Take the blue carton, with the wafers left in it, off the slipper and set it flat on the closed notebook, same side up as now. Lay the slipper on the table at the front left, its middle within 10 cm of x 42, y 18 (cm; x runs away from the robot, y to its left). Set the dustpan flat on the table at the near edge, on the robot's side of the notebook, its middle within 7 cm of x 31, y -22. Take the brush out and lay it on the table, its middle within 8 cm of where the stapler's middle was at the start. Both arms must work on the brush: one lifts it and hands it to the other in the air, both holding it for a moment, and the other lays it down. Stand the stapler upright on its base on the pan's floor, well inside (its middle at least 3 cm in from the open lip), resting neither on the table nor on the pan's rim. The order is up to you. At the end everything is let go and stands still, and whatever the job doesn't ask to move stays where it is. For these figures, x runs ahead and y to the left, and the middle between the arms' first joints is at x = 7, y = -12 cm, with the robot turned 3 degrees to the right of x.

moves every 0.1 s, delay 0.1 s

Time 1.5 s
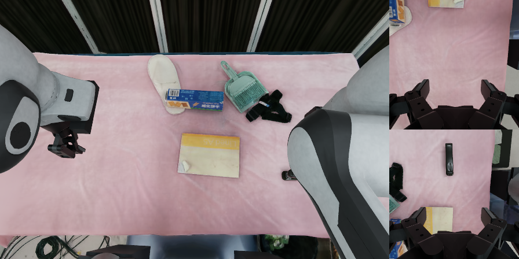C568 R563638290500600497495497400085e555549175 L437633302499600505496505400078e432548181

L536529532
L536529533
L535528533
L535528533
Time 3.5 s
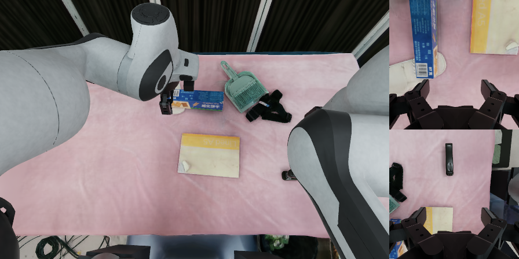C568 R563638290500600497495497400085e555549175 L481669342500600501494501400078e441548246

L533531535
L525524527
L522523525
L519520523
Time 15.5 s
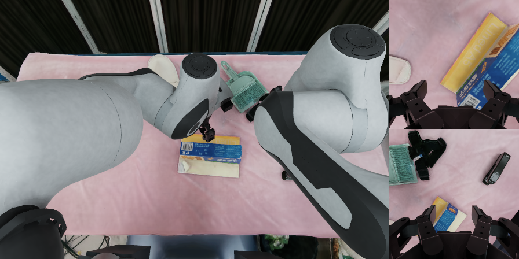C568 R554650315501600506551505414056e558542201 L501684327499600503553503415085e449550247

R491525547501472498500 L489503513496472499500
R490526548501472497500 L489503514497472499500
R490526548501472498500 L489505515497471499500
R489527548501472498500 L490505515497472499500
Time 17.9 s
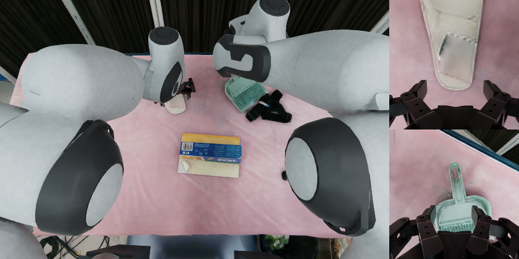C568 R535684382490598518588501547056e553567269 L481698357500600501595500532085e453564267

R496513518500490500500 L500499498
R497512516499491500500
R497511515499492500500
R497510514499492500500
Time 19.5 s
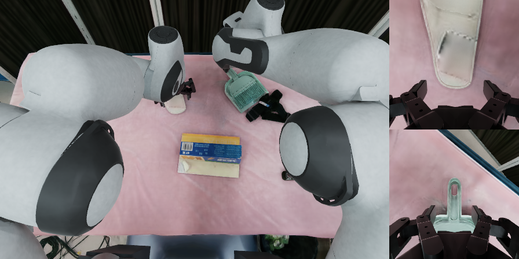C568 R533690391487598516579501562056e555576276 L481698356500600500595500532085e453564267

hold
hold
hold
hold
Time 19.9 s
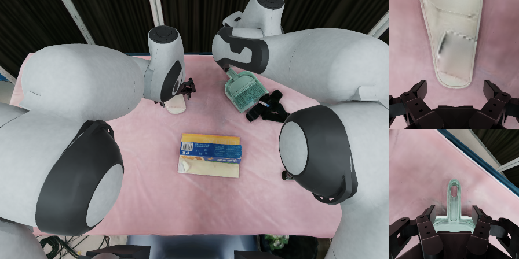C568 R533690391487598516579501562056e555577277 L481698356500600500595500532085e453564267

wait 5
R500510500 L499509501500499500500
R499520501 L499518502500498500500
R499530501 L499525503
R499537503 L500531504
R499534506 L501529506
R499529508503501500500 L502526508
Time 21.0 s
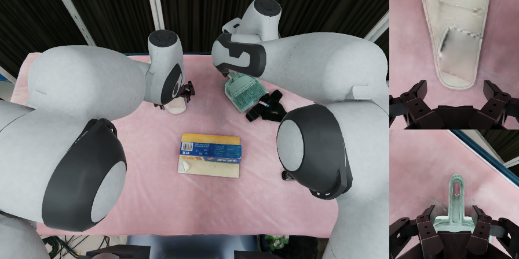C568 R533697389487598514578502562056e555579278 L480702355500600498594501533085e454566268

R499518509503501500500 L503521509
R499509509503501500500 L503518510
R499503509503501500460 L504514511
R499501509503501499460 L504512511
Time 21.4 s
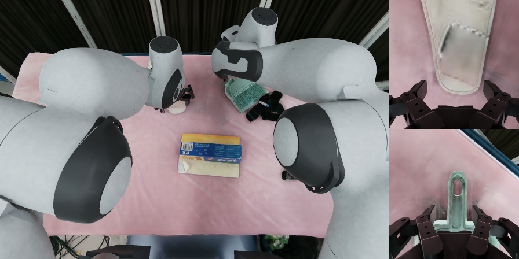C568 R533702389487598514578502562054e556582280 L480706354500600498594501534085e455568270

R499501508503501499460 L504510511
R499502507502501500460 L504509511
R499503505502501500467 L505509511
R499504504501501500473 L504509511
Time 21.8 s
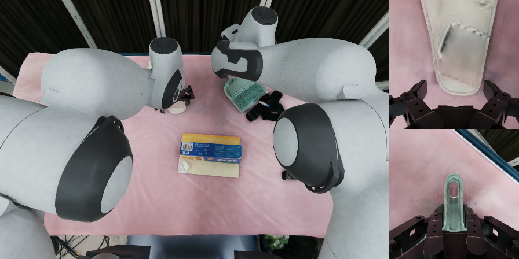C568 R532702390487598515578501562027e555583280 L480707354500600498594501534085e455568270

R500504503501501500473 L504508509
R500503502501501500473 L503507506
R500503501 L502504503
R500503500 L502501501
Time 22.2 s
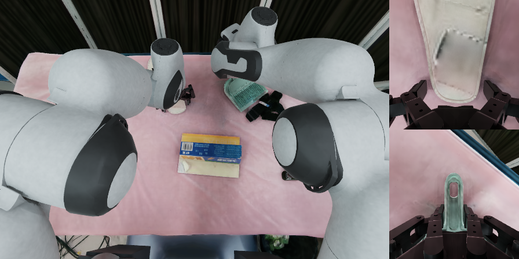C568 R532702391487598516579500562026e555583280 L480709357500600500594500534085e456570272

R500503500 L502498500
R500503500 L501497499
R500503500 L500497499500500500460
R500503500 L499498498500499500460
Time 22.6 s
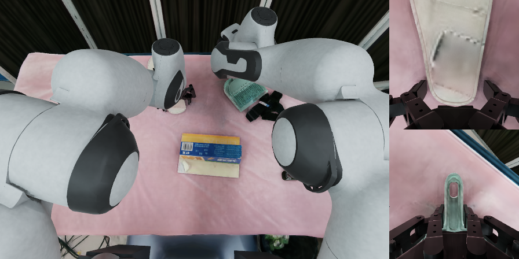C568 R532702391487598516579500562026e555583281 L481709357500600500594500533083e456571272

R500503500 L499498498500499500460
R500503500 L499500497499500500460
R500503500 L499503495499500501460
R500503500 L499503495499500501460
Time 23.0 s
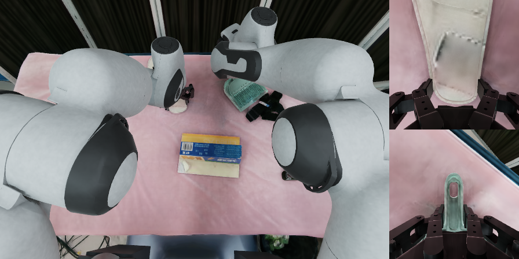C568 R532702391487598516579500561026e555583281 L481708358500600501594499534064e456570272

R500503500 L499502496499500501460
R500503500 L499502496
R500503500 L499502496
R500503500 L499502496
R500503500 L499502496
R497497504 L499502496
R494490508 L499502496
R493478508 L499493496
R494466507 L499484496
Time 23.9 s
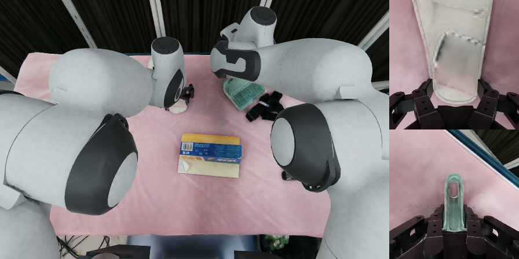C568 R531702393487598517579500561026e555583281 L481708358500600500594500534064e456570272

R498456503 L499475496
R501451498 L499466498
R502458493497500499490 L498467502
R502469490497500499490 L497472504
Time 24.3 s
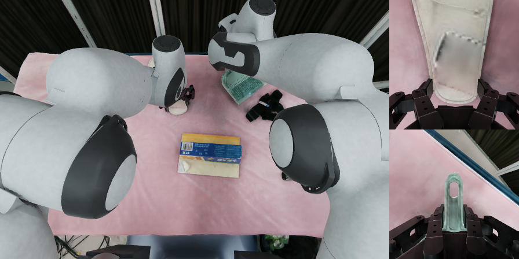C568 R530694397487597519579499561026e554583280 L481706356500600498594501533064e455569271

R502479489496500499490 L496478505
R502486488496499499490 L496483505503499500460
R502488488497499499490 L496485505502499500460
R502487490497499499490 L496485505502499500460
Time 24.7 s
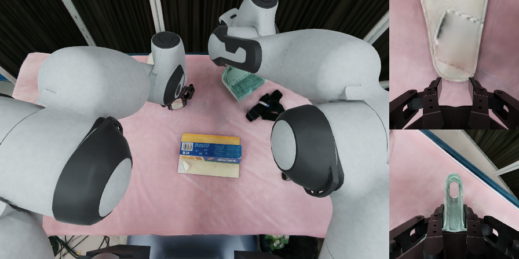C568 R530691396487597518579499561026e554581279 L482703355500600498594501533037e455567269

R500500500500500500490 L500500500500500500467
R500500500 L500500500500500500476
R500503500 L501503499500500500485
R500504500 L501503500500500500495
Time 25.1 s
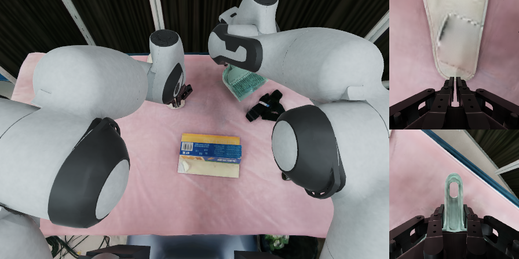C568 R530690396487598518579499561026e554580279 L481702356500600498594500534003e454566269

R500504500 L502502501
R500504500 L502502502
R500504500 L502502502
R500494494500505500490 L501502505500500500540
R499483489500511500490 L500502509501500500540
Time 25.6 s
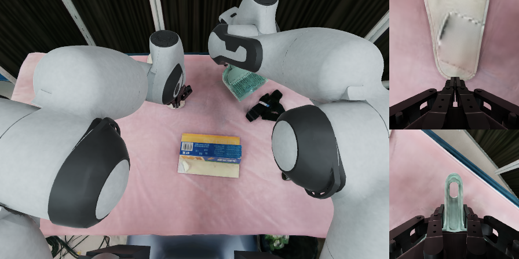C568 R530690396487598517580499560026e554579278 L481702356500600498594501534002e454566269

R499471481500517500490 L499502512501500500540
R499460475501520500490 L498502516501500500540
R500458466501523499490 L498503518501500500540
R501460459501524499490 L498504520501501500540
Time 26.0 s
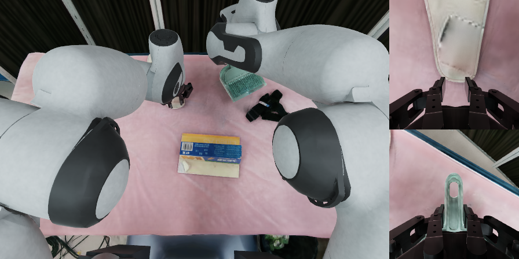C568 R529683393490598519588500547026e552574275 L480701357500600499594500534035e454566269

R501471450501525499490 L497506520500501500540
R502480445501525500490 L497507520500501500536
R502490442501525500490 L497510520500501500527
R502496440500524500490 L497512520500502500518
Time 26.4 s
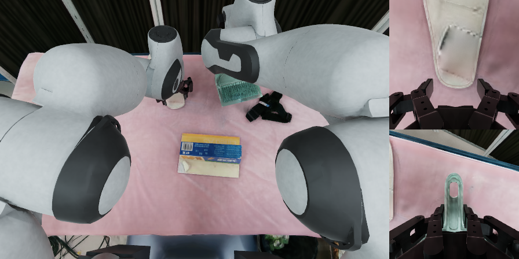C568 R528675382495598521597500523026e549564265 L480701360500600500594500535071e454567270

R502498441500524500490 L498516516500502500510
R502498441501523500490 L498519513
R502497443502523500490 L499520511
R501497443502523500490 L500520511
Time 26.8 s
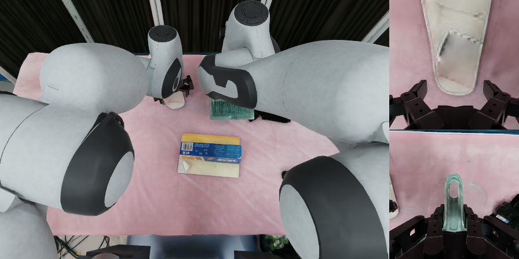C568 R528676367501598520600499498026e547556255 L479703362500600500594501535085e455570272

R501497443501523501490 L500519511
R500496443501523501490 L501518512
R501496444502523501490 L501514512
R500496445502523501490 L501511512
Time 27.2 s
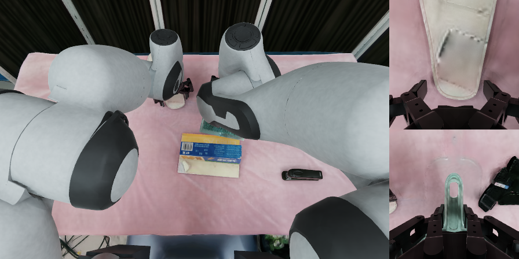C568 R528677352507598519597498474026e546551246 L479707362499600499594502535085e455572273

R500496445502523502490 L501508512
R499497445502523502490 L501507512
R500497445502523502490 L501507512501502499460
R500497445502523502490 L501507510501502499460
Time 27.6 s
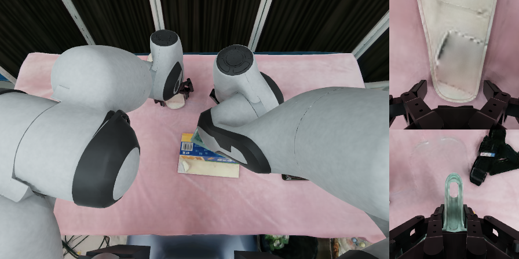C568 R527677337512598518588498452026e548547238 L479708363499600499594501535083e456572274

R500497445501523501490 L501506507501501499460
R500496445501523501490 L502504503500501499460
R500496445500523501490 L501503500500500499460
R499496445500523501490 L501502498500500499460
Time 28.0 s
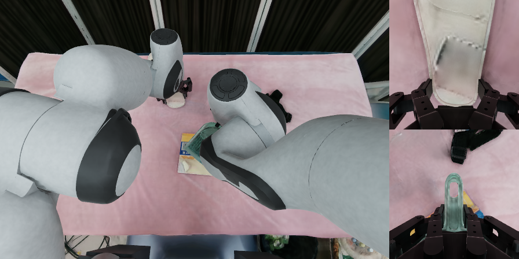C568 R527678323515598516574499432026e551544229 L479708365499600500594501533066e456574275

R499496445500522501490 L501502498500500499460
R499496445500522501490 L501502498
R499496445501522500490 L501502498
R499496445501523500490 L501502498
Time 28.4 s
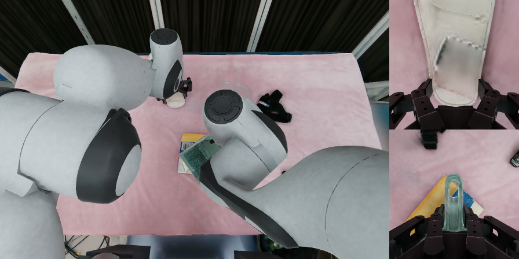C568 R527679308518598511556499417026e553542221 L479708365499600500594501533066e456574275

R499496445501523500490 L501502498
R499496445500523501490 L501502498
R498496445500523501490 L501502498
R497497446500523501490 L501502497
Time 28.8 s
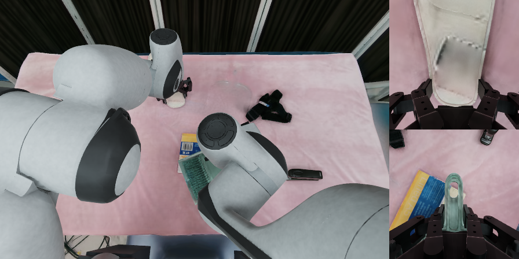C568 R526679294521598507535499406026e556541212 L479708365500600500594500533066e455574275

R498496459500516501490 L501502497
R498496463500515501490 L501502497
R498497467500514502490 L501502497
R498497468500513502490 L501502497
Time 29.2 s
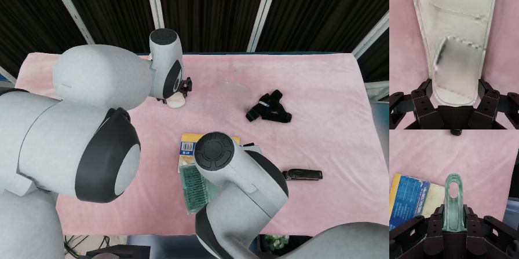C568 R526679282522597503517500402026e559541204 L479708365500600500594500533066e455574275

R498497472500511501490 L501502497
R498497475500509501490 L501502497
R497497478500508501490 L501502497
R497497481500507501490 L501502497
